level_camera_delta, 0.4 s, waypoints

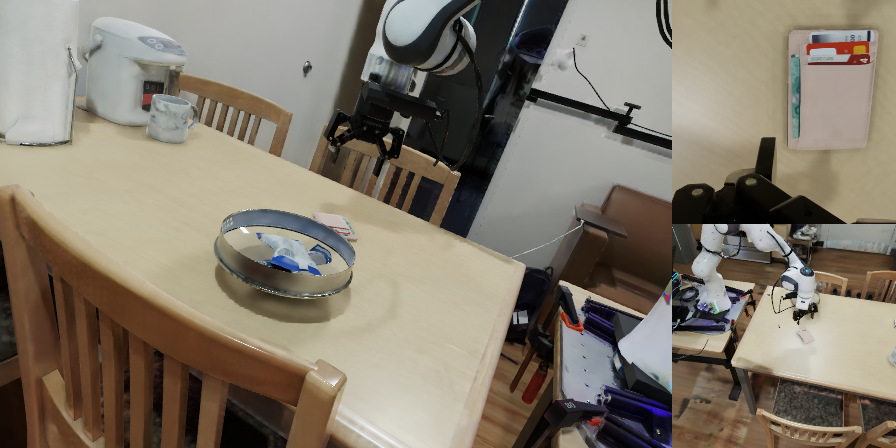R 102 232 881, -3 100 -1, -97 -3 -24, 90. Camera 363, 10 37 92, 96 -27 0

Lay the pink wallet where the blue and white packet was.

R511494496501500496500
